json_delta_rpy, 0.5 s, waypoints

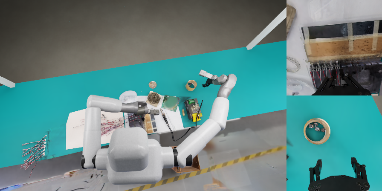R 566 -578 165, 43 10 -89, 81 -47 34, 71. L 290 -36 57, 0 -1 -100, -99 -14 0, 8. Camera 55 -49 1254, 34 0 -94, -3 -100 -1

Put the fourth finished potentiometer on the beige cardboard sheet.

{"right": {"position": {"x": -0.1, "y": -0.1, "z": 0.0}}, "left": {"position": {"x": 1.2, "y": -13.4, "z": -19.9}, "rotation": {"roll": 0.4, "pitch": -0.3, "yaw": -0.2}}}
